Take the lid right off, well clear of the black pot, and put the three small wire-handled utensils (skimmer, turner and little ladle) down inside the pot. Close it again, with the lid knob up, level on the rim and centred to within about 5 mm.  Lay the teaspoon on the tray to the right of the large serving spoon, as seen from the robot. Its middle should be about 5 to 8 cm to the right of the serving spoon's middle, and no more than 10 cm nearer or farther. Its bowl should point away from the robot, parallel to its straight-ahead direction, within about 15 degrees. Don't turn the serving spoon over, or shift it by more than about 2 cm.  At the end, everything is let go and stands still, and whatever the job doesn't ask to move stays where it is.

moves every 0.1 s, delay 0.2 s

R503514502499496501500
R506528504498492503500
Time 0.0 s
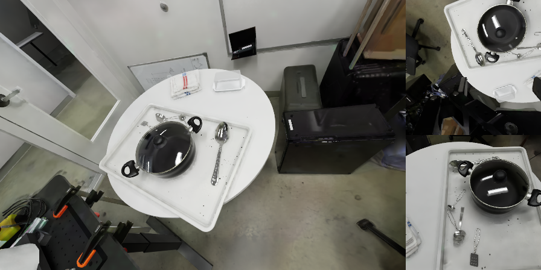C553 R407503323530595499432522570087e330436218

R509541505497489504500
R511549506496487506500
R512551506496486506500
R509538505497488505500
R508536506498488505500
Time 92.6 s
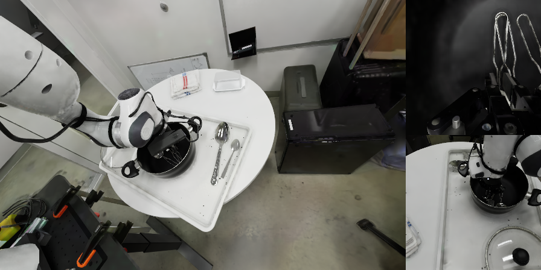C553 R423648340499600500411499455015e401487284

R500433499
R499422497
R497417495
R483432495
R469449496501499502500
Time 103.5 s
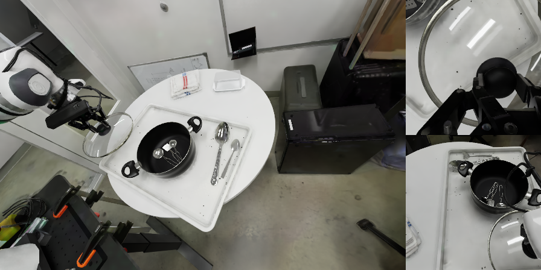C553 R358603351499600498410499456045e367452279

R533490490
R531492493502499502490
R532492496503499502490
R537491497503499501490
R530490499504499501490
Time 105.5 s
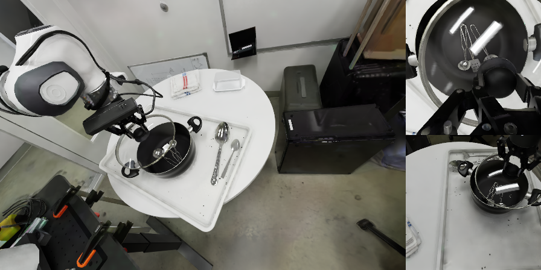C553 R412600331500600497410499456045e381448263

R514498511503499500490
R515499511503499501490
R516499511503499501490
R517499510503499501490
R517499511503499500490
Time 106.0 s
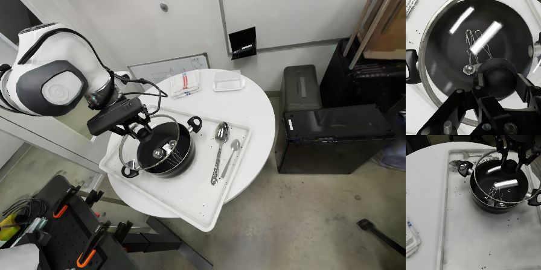C553 R416599330500600497410499456045e382449262

R514499511503499500490
R511499512503499500490
R509499512503499500490
R508499512503499500490
R508499512503499500490
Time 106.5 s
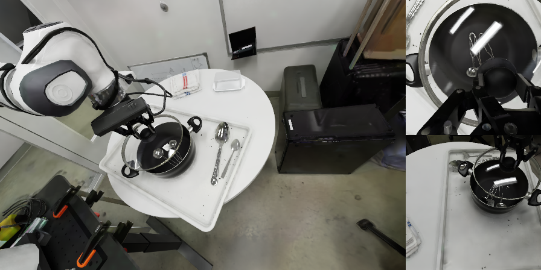C553 R418600329500600497410499456045e383449262

R507499511503499500490
R504500509
R501500506
R499501504
R498500502
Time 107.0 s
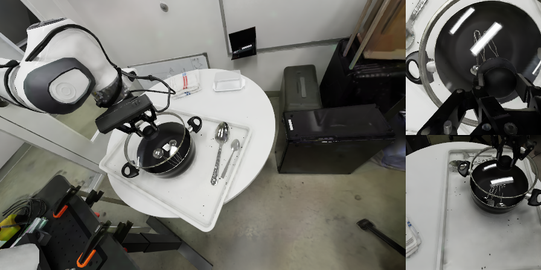C553 R421599331500600499411499455045e384450262

hold
hold
hold
hold
hold
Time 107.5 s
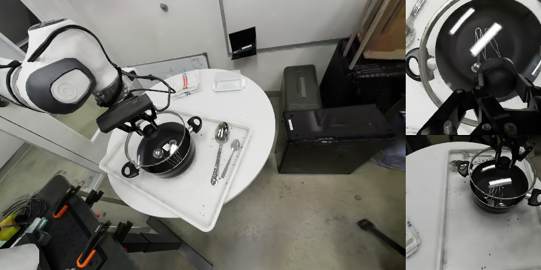C553 R420599332500600500411500455045e384450263

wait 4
R499512498
R499523498
R499523498
R500528499
R501528500
R502527502
R503524503
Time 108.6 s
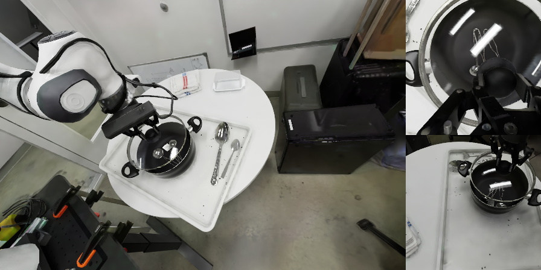C553 R420606331499600500411499455045e387453265

R503521505
R504518506
R504516506
R504513505
R504513505
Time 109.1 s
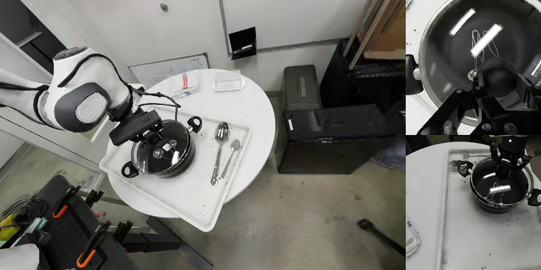C553 R419612330499600500411499455045e389457268

R503512504
R503511504
R503510504
R503509504
R503510504
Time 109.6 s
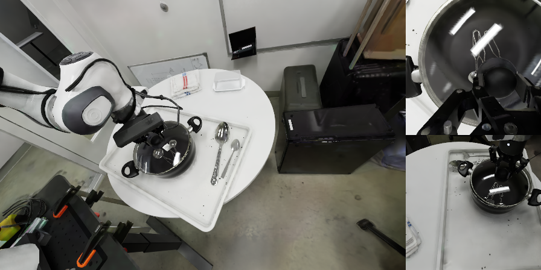C553 R420614331499600500411499455045e390458270

R502509503
R502509503
R502509503
R502509503
R502509503
R502509503
R502509503
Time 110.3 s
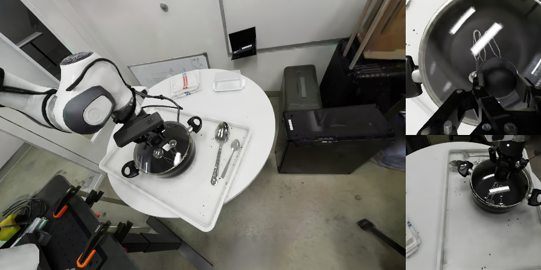C553 R420615331500600500411500455045e390459270

R501508502
R500506500
R499505499
R499505499
R499505499
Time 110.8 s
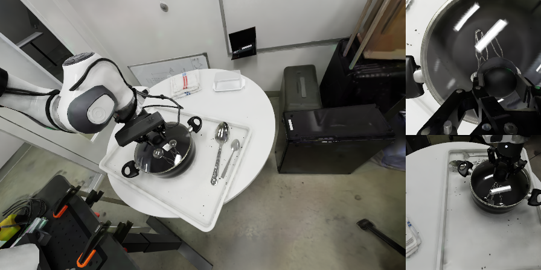C553 R420615332501600500411501455045e391460271

R499505499
R499504498
R498501497
R498500497
R498500497
R498500497
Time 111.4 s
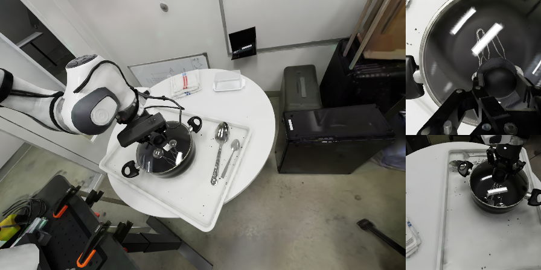C553 R421617332501600501410501455045e392461271

R498500497
R498500497
R498500497
R498500497
R498500497
R498500497
R498500497499500501524
R498500497499500501524
R498500497499500501524
R499499498499500501518
R500496499500500500509
R501495501
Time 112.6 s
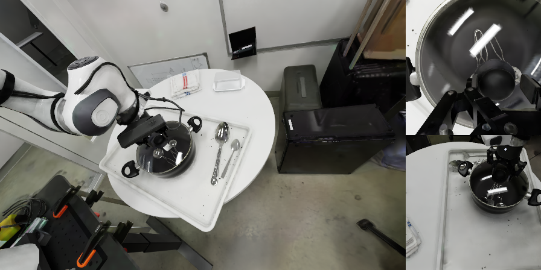C553 R420618331500600500410500455069e392461271

R501495501
R500495500
R500495499
R499496499
R499496499
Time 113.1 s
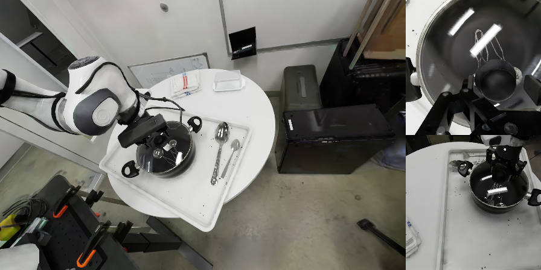C553 R421618332500600500410500455070e392461271

R499496499
R498485498
R498473498
R498454497
R498439496
R498428494
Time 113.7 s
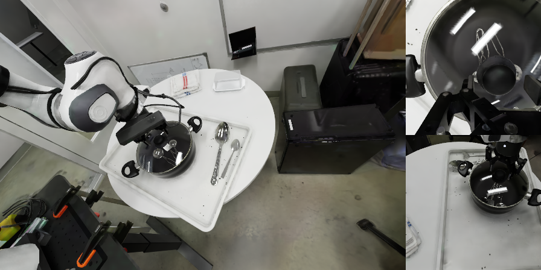C553 R421612333500600500410500456070e389457268

R497424492
R497430491
R496439491
R497461492
R497480493
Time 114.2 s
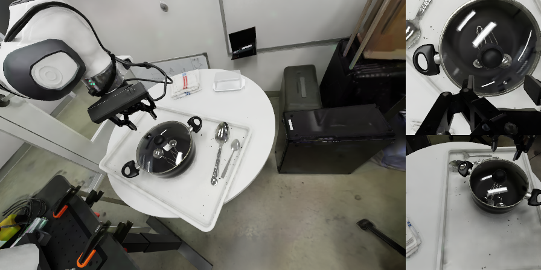C553 R421587333499600500410499456070e379446258

R498494495
R498502497
R499503499
hold
R501501502
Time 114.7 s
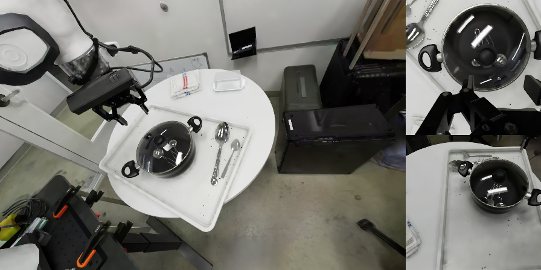C553 R420582331500600499410500455070e373442255

R501500502
R501500503
R501500503
R501501502
R500501501
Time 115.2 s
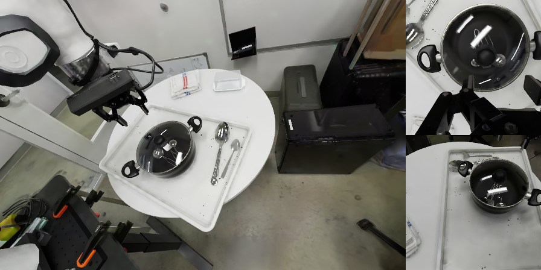C553 R420582331500600500411500455070e373442255

hold
hold
hold
hold
hold
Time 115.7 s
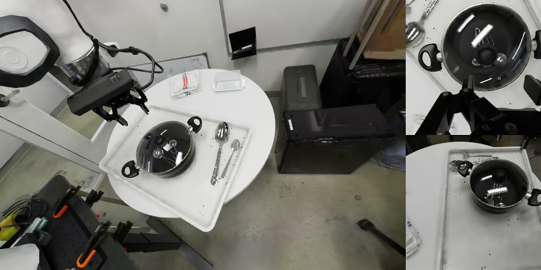C553 R420582331500600500411500455070e373442255

hold
hold
hold
hold
hold
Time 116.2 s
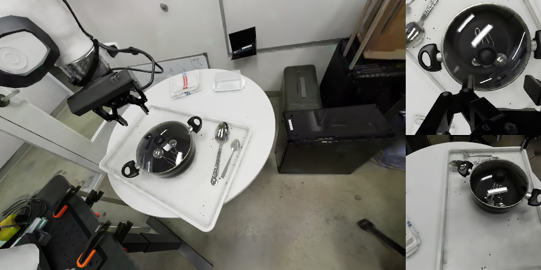C553 R420582331500600500411500455070e373442255

hold
hold
hold
hold
